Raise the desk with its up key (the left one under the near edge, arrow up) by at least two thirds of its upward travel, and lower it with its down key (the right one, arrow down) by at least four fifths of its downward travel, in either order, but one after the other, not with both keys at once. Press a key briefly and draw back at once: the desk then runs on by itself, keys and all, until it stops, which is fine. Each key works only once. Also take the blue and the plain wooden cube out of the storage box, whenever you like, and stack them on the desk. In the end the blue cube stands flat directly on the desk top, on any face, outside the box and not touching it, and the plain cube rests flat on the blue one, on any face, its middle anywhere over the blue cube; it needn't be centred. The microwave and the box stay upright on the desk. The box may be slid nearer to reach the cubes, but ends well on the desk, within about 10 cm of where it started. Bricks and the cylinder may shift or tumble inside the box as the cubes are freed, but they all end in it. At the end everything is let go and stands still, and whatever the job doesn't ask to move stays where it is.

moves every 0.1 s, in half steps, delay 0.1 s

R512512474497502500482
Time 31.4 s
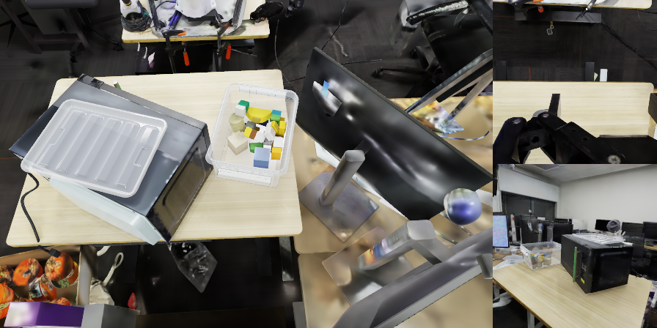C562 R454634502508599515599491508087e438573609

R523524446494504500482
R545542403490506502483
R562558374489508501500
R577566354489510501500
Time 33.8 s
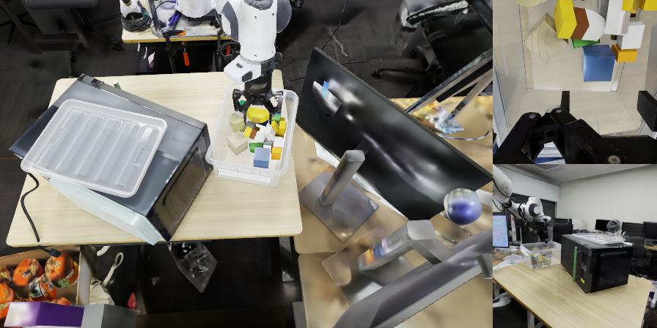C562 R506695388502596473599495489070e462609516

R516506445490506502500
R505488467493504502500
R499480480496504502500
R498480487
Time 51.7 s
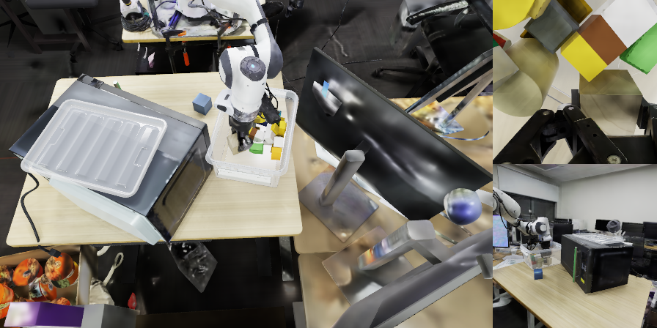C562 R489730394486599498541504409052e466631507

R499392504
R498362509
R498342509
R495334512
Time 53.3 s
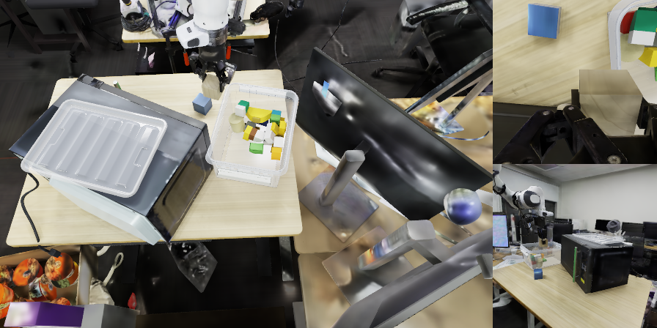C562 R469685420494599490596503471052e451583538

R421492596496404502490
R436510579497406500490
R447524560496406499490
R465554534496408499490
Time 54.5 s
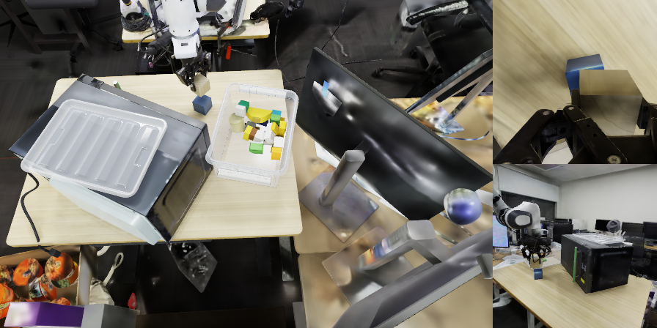C562 R455713443507599490564503577052e444578544

R497494460
R497492460
R497492460
R498494463
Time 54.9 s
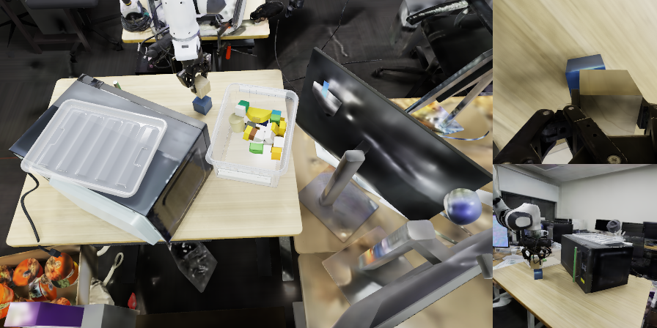C562 R455712442508599489563503577052e444579543

R499500470
R502506483
R504506493
R503504500
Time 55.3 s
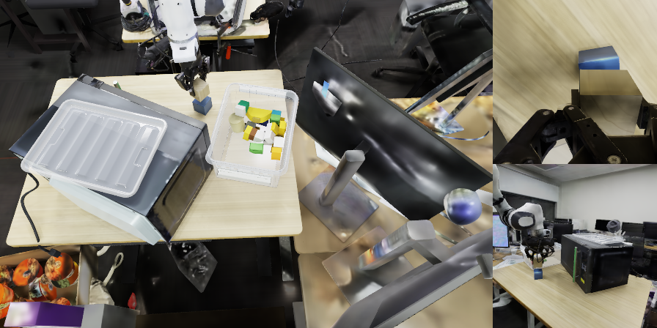C562 R455712438508599488562504578052e444580541

hold
R499496504
R499494504
R499496504
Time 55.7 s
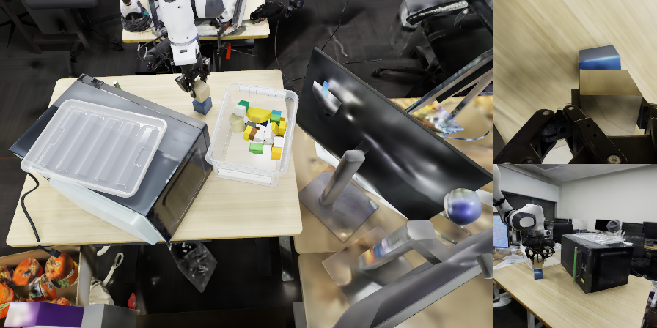C562 R455713437509599489562503578052e444581540

R499496504
R499496504
R499496504
R499496504
R499496504
R499504504
R499514504
R499524504501500498490
R500534506
R499542504503500497490
R499548502
R498540499
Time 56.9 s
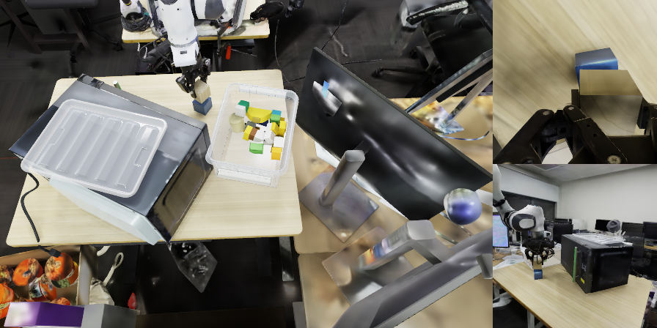C562 R455715439510599491563501578052e443581539

R500530494
R502522491497500500526
R502516489497500500526
R502514489497500500526
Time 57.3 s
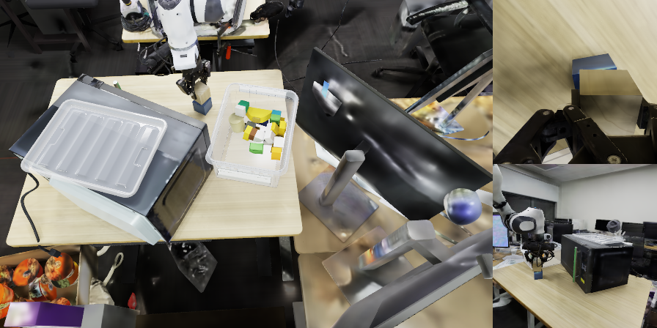C562 R455717439510599492563500578054e443582538

R501514490497500500521
R500512494500500500508
R498508496
R500504497
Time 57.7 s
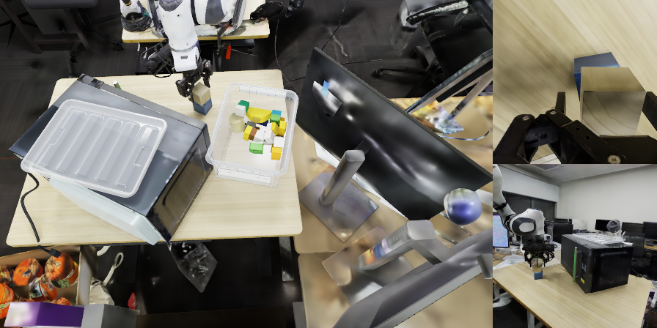C562 R455719439510599491563501578078e443583537

R501500496
R501498496
hold
hold
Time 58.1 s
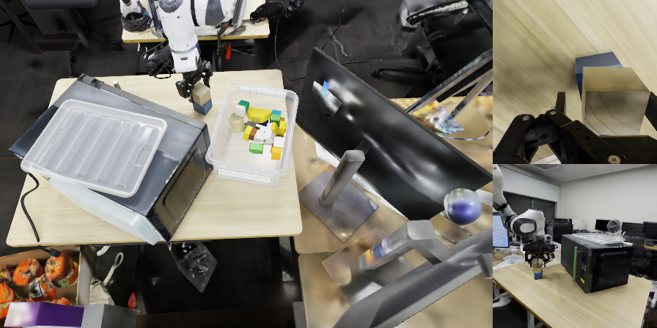C562 R455719438510599491563501578078e443583536

hold
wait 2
R499468504
R499438504
R483398514498504499500
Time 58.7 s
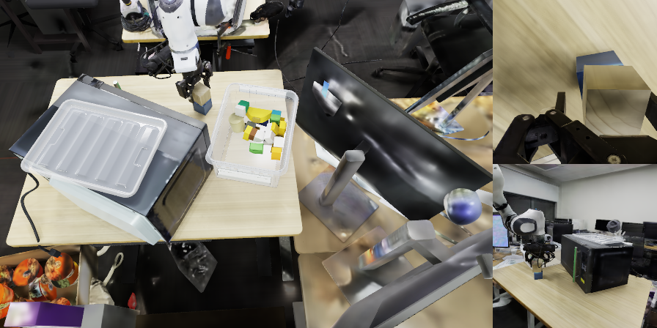C562 R455719437510599491563501578078e443583537

R464366529497508500500
R419392562494518498485
R384430593490526496485
R359476619488532495474
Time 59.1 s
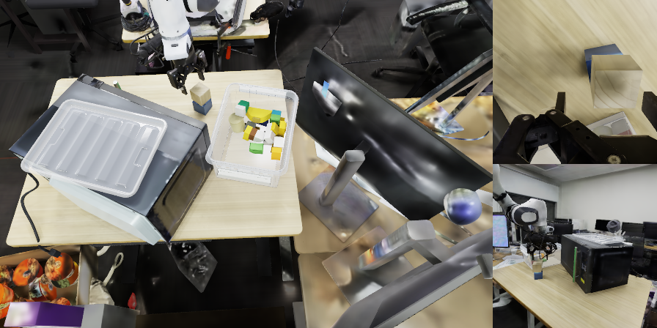C562 R449705437511599489566501575071e442578544

R349504631488532495488
R350512629486534495478
R357510624486534495489
R361504620486534495479
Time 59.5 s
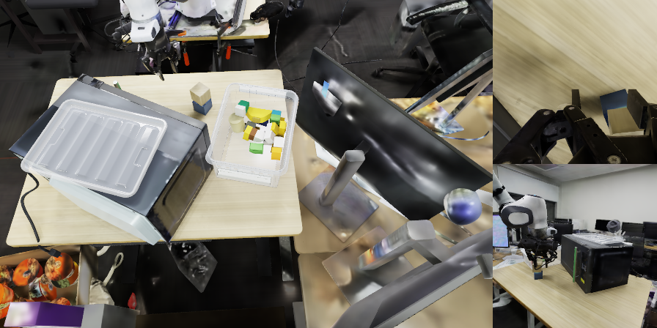C562 R426706452512598482577502563046e438574555

R363502617486534495489
R363500614486534495479
R363502611484534497489
R363506606484534497479
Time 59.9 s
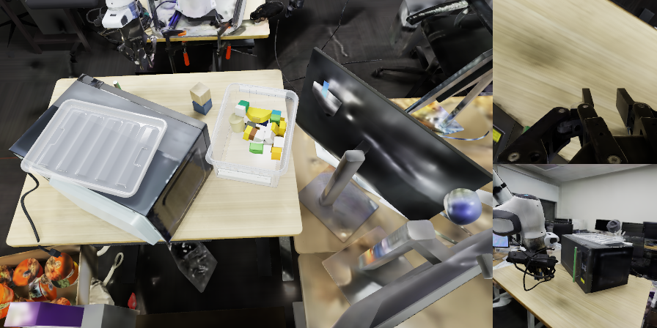C562 R400710468511596473588503547020e434572561

R364512601486534495488
R362518592486534495480
R358526583486534495490
R355540572487534494491
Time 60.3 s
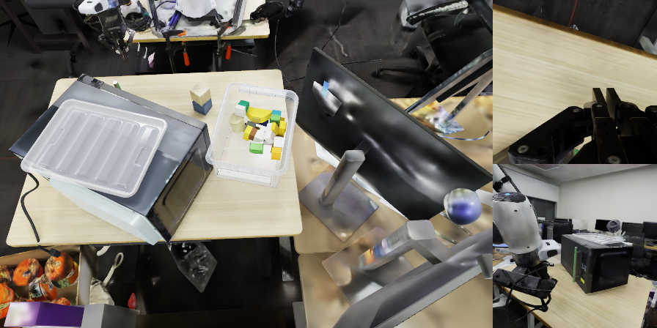C562 R380712480508593464594504533004e430572562

R350552560488534492500
R346558543491532492500
R345564535492532493500
R368562523494528495500
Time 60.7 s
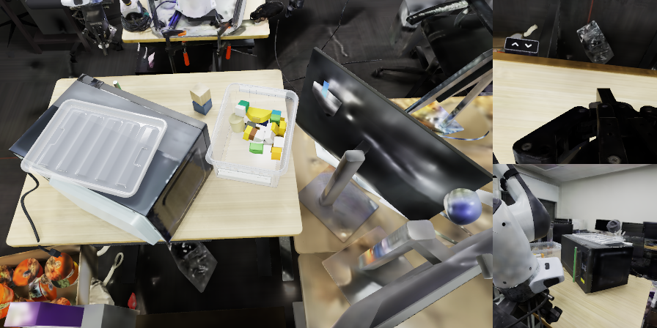C562 R358717490505590456599503516000e423575557

R392556514494522495500
R434538506498514496500
R465520501500508497500
R484506500
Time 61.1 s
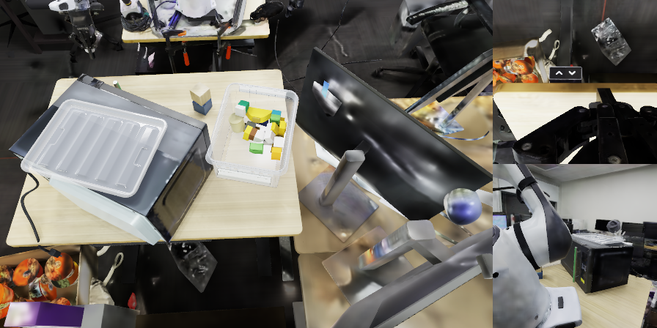C562 R342725492502589454600500506000e414581548

R497496500
R500494503
R502494504
R502496504
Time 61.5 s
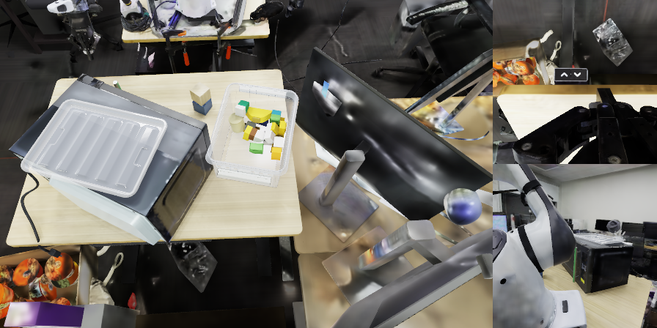C562 R341725492502589454600500505000e413582546

R502496504
R503496503
R506496502
R507498501
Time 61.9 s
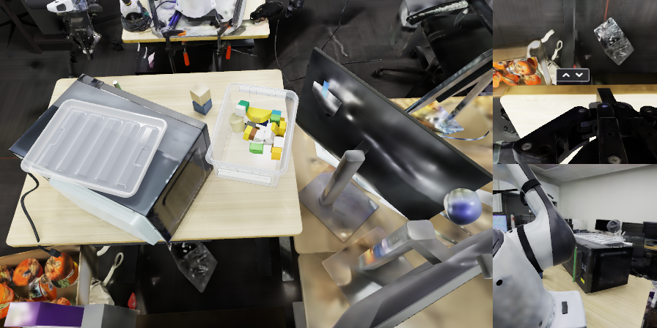C562 R341725492502588453600500504000e413582546

R507498501
R506498502
R505498504
R503498505
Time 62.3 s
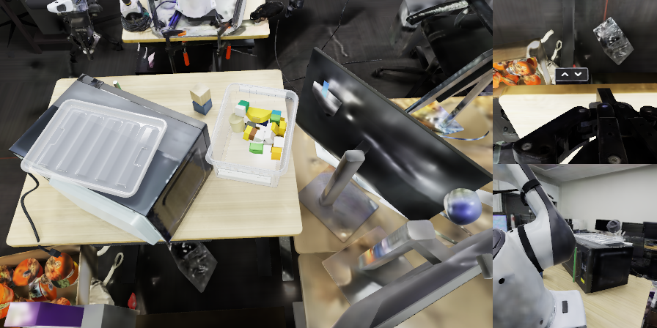C562 R341725492502588453600500504000e413582546

R502496504
R502496501
R500494500
R500494500
R500496500
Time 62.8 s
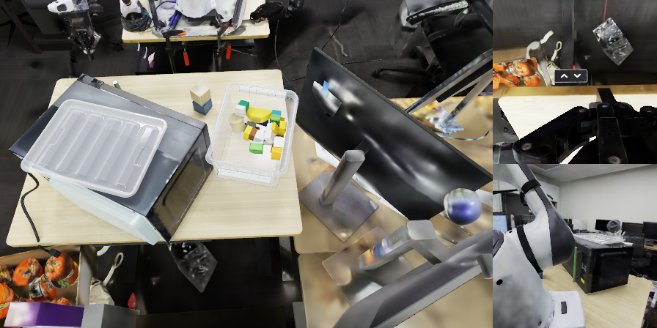C562 R341725492502588453600500504000e413582546

hold
hold
hold
hold
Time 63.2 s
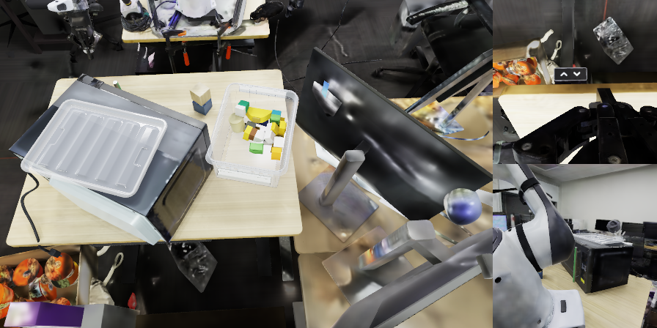C562 R342725492502588453600500504000e413582546

R491522498
R485544492
R475570486
R466598481
R460606473
R458606466502494501500
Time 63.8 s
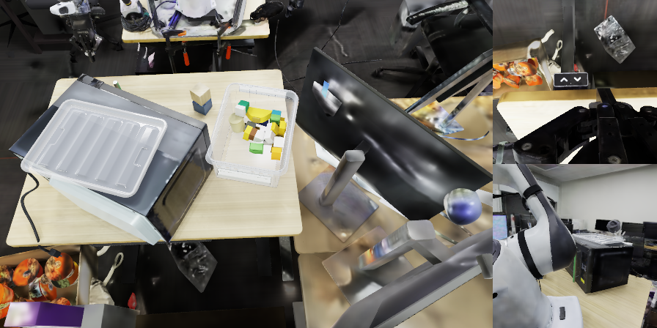C562 R341731491501588453600500502000e411586543

R463592460502494501500
R470578458
R476562461
R479550466
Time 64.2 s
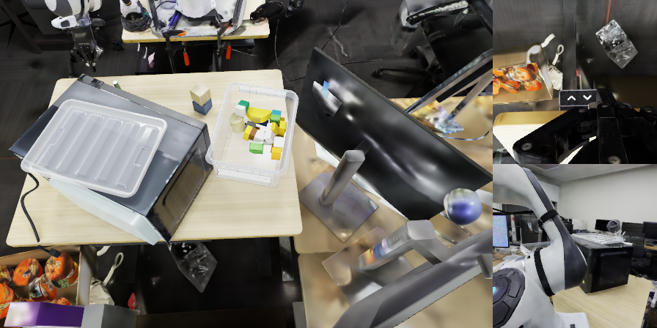C562 R339739488502589454600499503000e407592536

R481542473
R483538477
R483536480
R485536481
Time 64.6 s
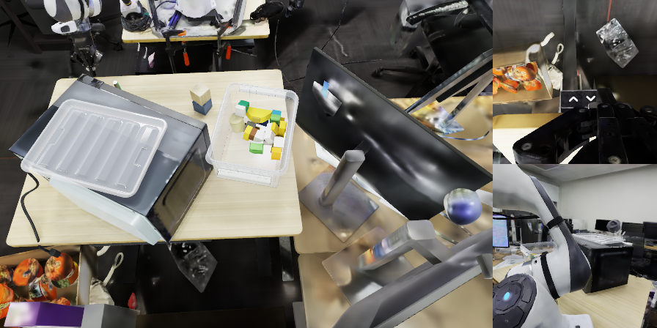C562 R338742485502589454600499503000e406594534

R485538481
R485540481
R485536481
R486530483
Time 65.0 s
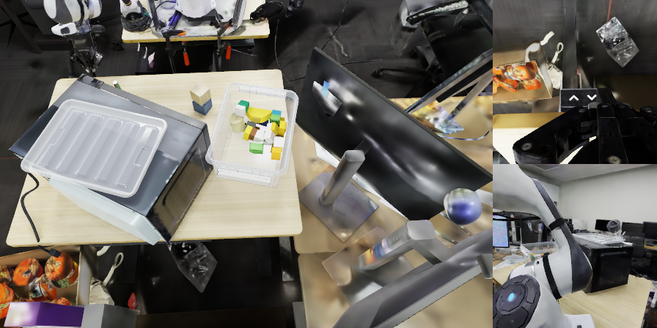C562 R338742484502588453600499503000e405595533

R484494515
R483462549
R483414562
R492372564
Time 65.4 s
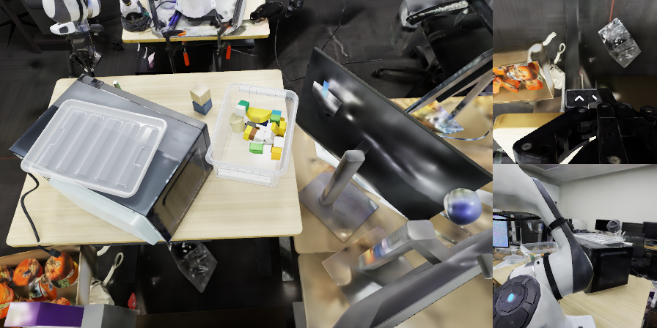C562 R336741486501589454600500503000e406594535

R501340541
R511326518495498496500
R516330503
R518342497
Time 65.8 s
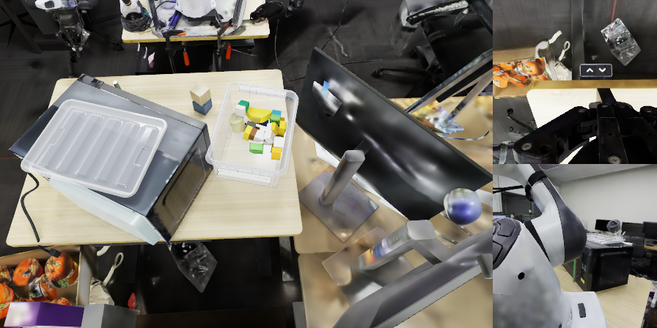C562 R332715492500589454600501503000e413581549

R518376497
R514402499
R511446502
R507480504
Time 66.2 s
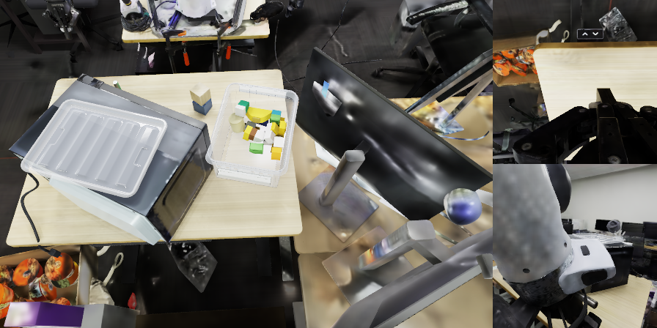C562 R333698491501588452600501503000e420574561

R505502504
R503510503504498498500
R502508501506496500500
R500506500
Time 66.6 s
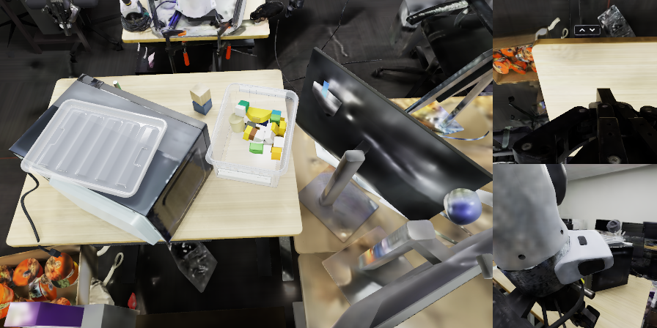C562 R334696492501587452600501503000e421573563

R498506499
R496504499
R496504499
R493502499
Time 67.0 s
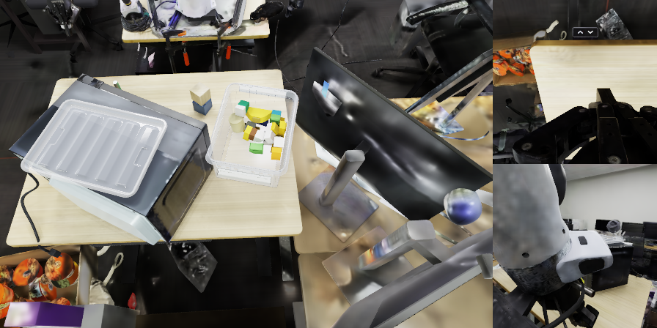C562 R335696492502588453600500505000e421573563

R493502499
R494502498
R493502496
R493502496
R494504498
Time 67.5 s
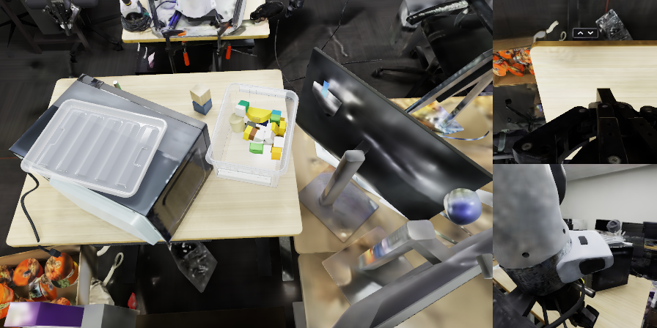C562 R334696492502588453600500505000e421573563

R496504499
R497504500
hold
hold
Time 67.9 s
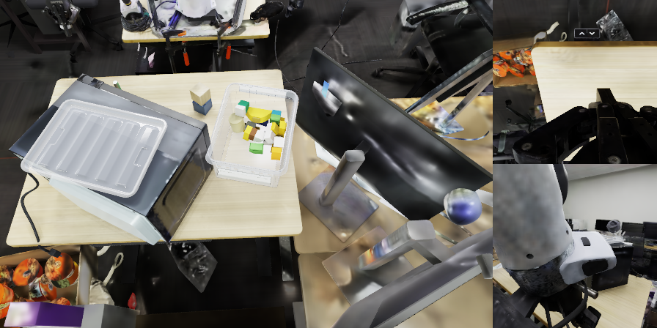C562 R334696492502589454600500505000e421574562

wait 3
R503528497
R504560495
R505596494
R507624492
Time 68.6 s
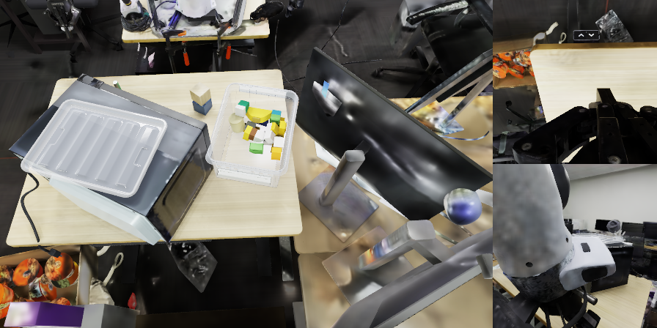C562 R335701491503588453600499504000e419576558

R501638493
R495642493
R491640495
R488636495
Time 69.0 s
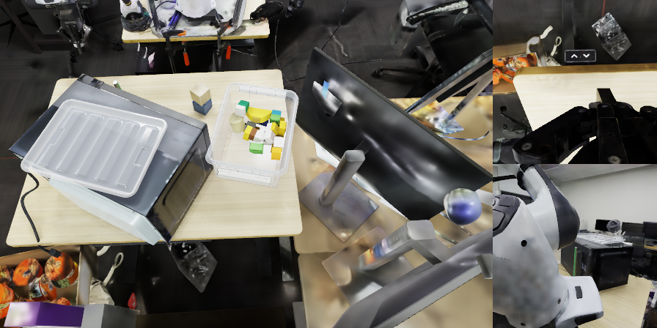C562 R337718490504588453600498504000e414581548

R489624491
R488614487500500506500
R489592477500500506500
R488572471499500507500
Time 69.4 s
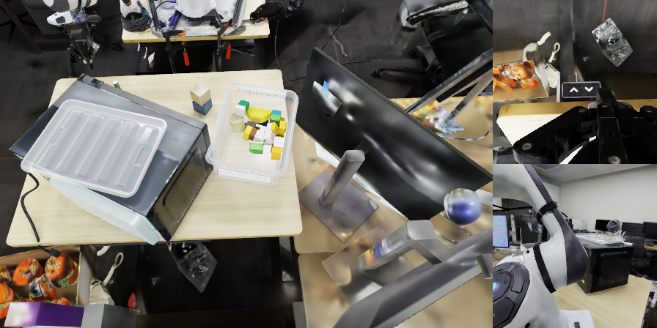C562 R338737489505588454600497505000e407591538

R488548474499500507500
R489530480499500507500
R489516488499500507500
R490510494499502507500
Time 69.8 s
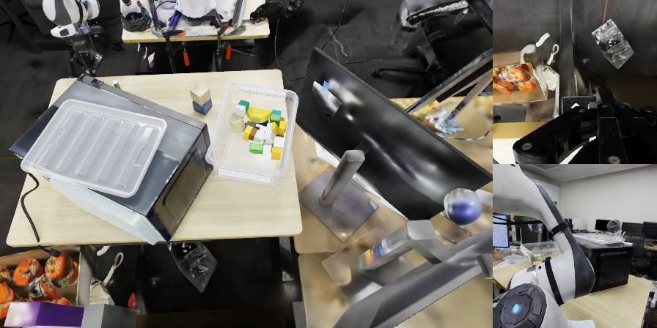C562 R337744484505589454600497505000e404597532

R491508495499502507500
R495510493498502506500
R500500500500500500500
R500500500
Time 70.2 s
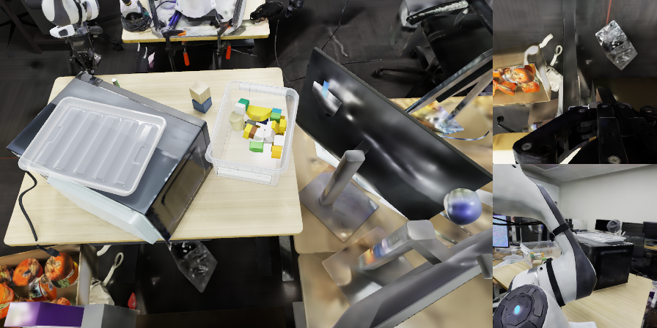C562 R336745485504589454600498504000e404598532

hold
hold
R500502506
R499468534500500503500
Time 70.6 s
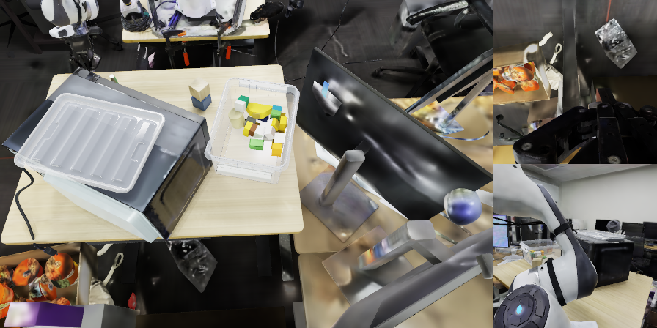C562 R336744484504588454600498505000e404597532

R498436560500500506500
R500388561
R509346550
R520318528
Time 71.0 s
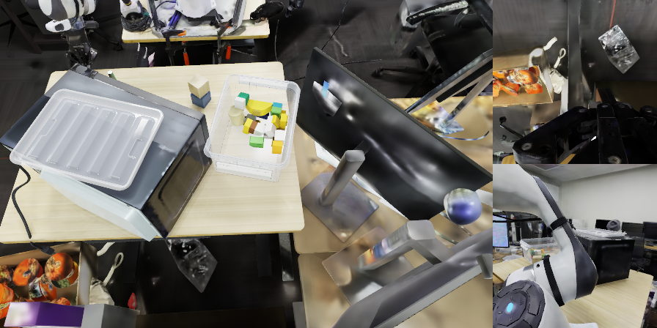C562 R331739490502590456600500505000e405594535

R531308514493502499500
R537318509494502498500
R539332510
R536364510
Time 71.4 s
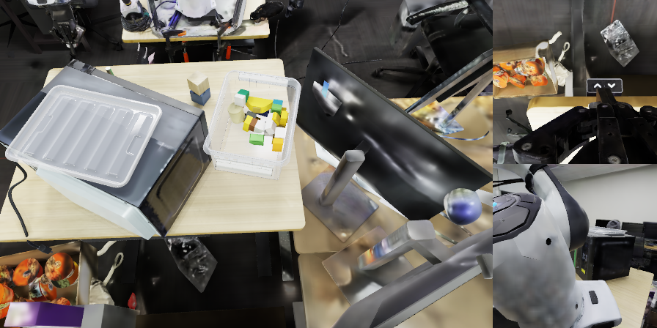C562 R330710491501590456600501504000e414580550

R533390511
R532432509
R530464508
R529486507
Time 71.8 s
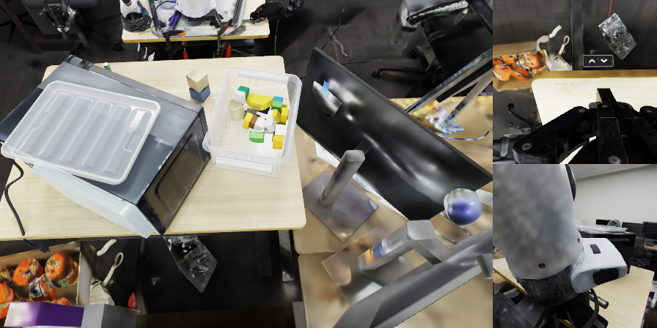C562 R330698491501589455600500504000e419575559

R526494507
R520492504
R511488502
R504488501
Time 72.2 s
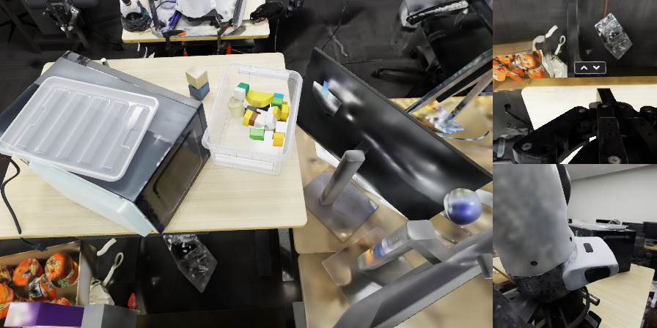C562 R334698492503589455600499505000e420574561

R499490502
R496496502
R494502500
R496504499
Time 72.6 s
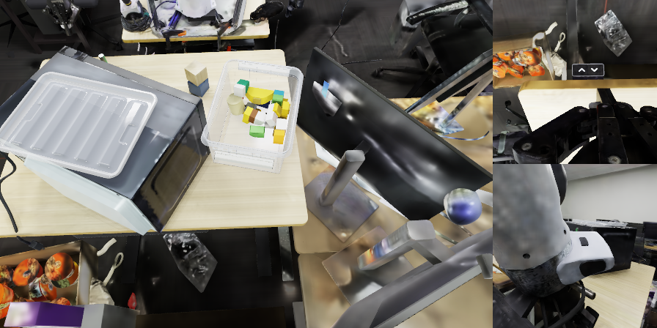C562 R334696492502589454600500504000e421573563

R496504499
R496504499
R497504497
R497504497
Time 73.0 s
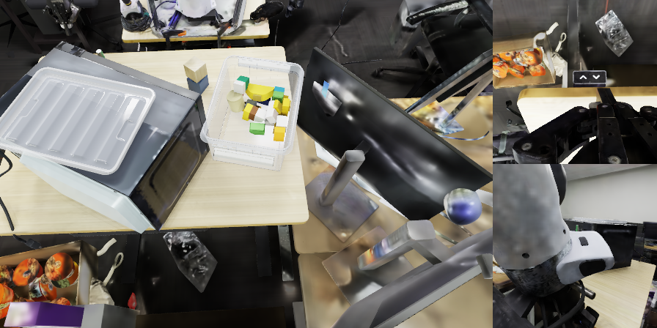C562 R334696492502589454600500504000e421573563

R497504497
R496504499
R497504500
R487530494
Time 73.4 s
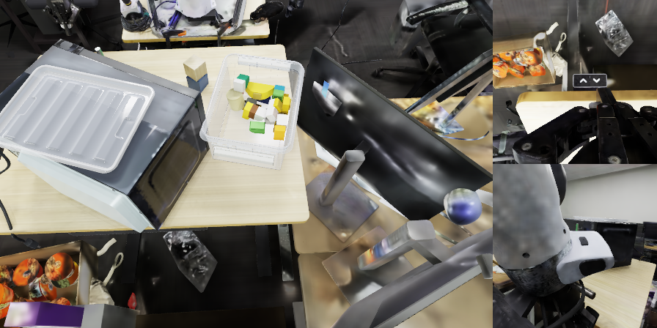C562 R334696492502589454600500504000e421574562

R478554489
R472578478499498502500
R464590468
R462584461
R466572457
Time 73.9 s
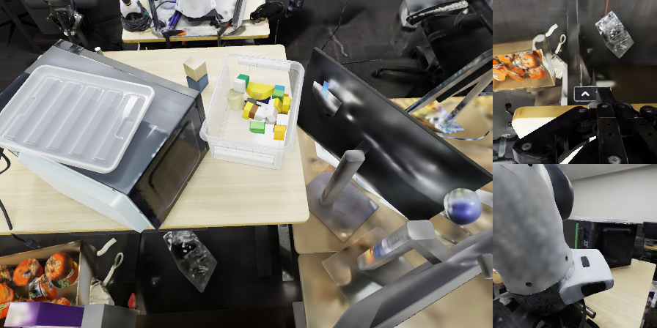C562 R334705491502589454600499504000e418576556

R470548461
R475530468
R478516473495498503500
R480510477495498503500
